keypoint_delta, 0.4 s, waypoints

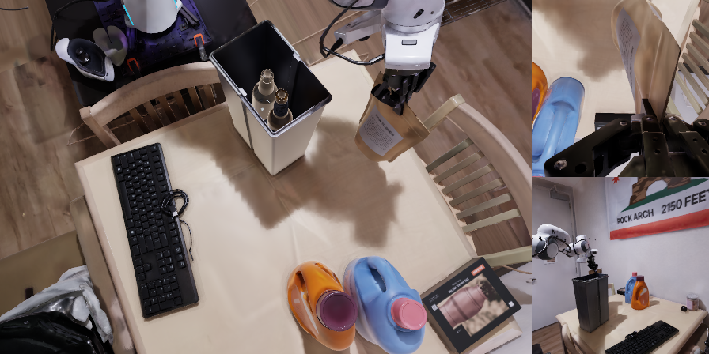R 257 684 333, 19 94 -29, 85 -1 53, 4. Camera 1023, -1 96 27, 100 1 0

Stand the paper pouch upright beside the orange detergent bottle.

R411480372536501527515501536
